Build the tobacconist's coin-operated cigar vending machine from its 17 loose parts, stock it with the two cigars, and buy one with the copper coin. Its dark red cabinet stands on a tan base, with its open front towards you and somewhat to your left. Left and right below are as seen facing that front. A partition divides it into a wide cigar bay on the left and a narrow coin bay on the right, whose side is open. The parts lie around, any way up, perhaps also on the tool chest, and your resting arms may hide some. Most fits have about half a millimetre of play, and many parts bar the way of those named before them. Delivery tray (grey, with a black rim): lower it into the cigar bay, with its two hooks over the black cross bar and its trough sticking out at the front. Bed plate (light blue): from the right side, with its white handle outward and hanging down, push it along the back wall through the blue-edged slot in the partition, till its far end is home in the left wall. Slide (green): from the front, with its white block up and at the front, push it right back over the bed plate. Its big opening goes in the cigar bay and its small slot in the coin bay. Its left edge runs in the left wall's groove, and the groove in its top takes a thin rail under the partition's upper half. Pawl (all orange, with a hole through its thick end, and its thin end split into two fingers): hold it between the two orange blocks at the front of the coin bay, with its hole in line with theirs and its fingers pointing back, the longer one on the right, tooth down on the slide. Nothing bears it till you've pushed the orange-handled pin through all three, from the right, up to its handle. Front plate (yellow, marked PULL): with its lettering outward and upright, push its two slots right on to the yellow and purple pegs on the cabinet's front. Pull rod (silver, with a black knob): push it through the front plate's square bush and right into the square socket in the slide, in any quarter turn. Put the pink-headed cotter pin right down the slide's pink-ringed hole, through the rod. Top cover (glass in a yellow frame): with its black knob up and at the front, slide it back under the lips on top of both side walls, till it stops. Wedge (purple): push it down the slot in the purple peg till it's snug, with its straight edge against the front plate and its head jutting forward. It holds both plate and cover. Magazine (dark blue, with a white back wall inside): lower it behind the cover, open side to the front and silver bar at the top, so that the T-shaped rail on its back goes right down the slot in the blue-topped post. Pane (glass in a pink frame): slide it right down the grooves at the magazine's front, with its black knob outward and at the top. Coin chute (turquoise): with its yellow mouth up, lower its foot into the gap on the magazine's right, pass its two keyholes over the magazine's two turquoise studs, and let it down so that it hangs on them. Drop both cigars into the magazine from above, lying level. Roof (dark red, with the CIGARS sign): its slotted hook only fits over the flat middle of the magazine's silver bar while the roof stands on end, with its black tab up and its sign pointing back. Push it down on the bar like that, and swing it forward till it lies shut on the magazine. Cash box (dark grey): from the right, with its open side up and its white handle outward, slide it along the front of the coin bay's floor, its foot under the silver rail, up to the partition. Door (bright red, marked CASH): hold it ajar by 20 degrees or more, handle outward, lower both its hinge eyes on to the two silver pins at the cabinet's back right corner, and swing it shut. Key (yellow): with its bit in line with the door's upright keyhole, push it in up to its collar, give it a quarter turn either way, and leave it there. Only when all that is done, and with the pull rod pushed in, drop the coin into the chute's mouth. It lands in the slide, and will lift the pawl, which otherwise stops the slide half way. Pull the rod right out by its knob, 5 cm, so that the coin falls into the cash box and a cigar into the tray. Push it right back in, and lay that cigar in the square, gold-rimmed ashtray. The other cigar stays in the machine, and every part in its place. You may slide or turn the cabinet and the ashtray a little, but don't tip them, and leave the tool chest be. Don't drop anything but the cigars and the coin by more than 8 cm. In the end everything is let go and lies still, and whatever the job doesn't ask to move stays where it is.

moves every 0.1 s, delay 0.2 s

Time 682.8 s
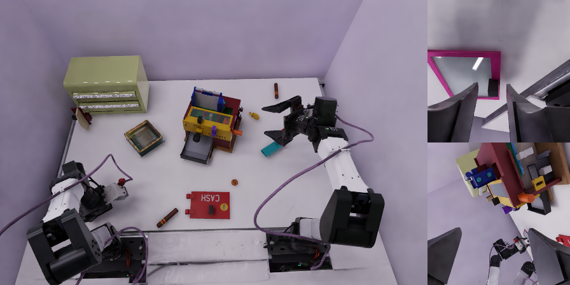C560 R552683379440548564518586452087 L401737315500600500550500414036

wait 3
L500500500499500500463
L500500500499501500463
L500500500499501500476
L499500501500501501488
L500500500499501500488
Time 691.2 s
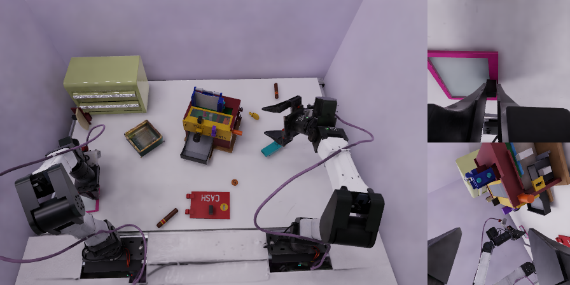C560 R552683380440548564518586452087 L400737332500600501599500516013

hold
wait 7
L500495500
L501491498499500499500
L502487497
L502484497
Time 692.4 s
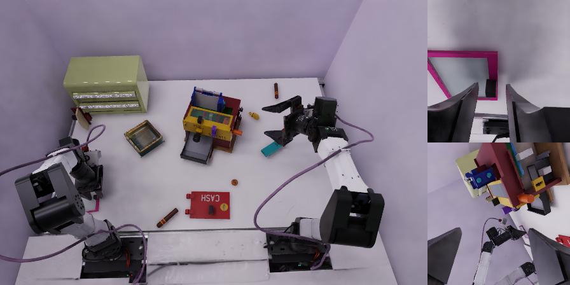C560 R552683380440548564518586452087 L401737332501600500599499516036

L502482496499500500500
L502481496
L500477498500501500500
L499476499501502501500
L498475500501505501500
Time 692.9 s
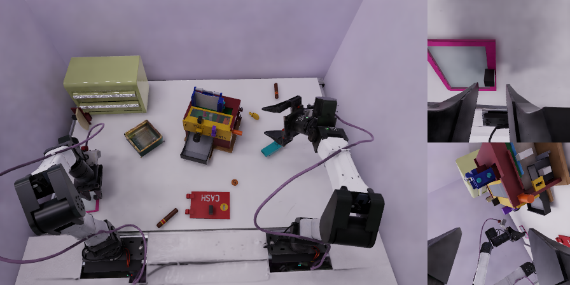C560 R552683380440548564518586452087 L401734331502600497599498516036

L497476500502507502500
L497479500501512503500
L497482500501516503500
L498485499500521504500
L498487499499524504500
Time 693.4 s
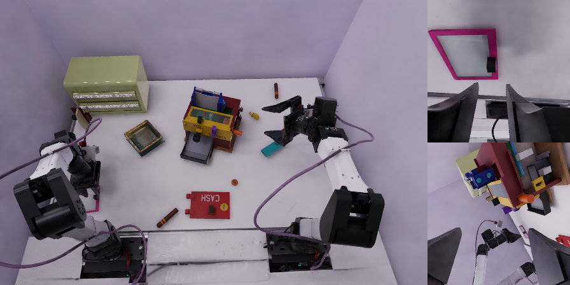C560 R552683380440548564518586452087 L401727332501600498599499511036

L498488499499527505500
L497488500499529505500
L497488500498530505500
L497489499498531505500
L497490499497531505500
